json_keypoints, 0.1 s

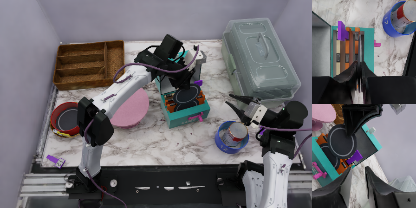R 225 -220 283, 53 85 0, 63 -39 67, 22. L 326 -86 231, 11 -76 -64, -94 -29 18, 3. Camera -156 38 956, 48 0 -88, -1 -100 -1
{"right": {"points": [161.3, -321.1, 283.9, 212.2, -211.4, 269.4, 238.6, -227.9, 297.3]}, "left": {"points": [313.0, 4.6, 308.3, 315.4, -89.5, 233.0, 336.9, -82.9, 228.9]}}

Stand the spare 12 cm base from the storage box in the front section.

{"right": {"points": [161.4, -321.2, 283.8, 212.3, -211.5, 269.2, 238.7, -228.0, 297.2]}, "left": {"points": [309.2, 0.2, 302.8, 314.6, -96.1, 230.6, 333.6, -90.6, 227.5]}}
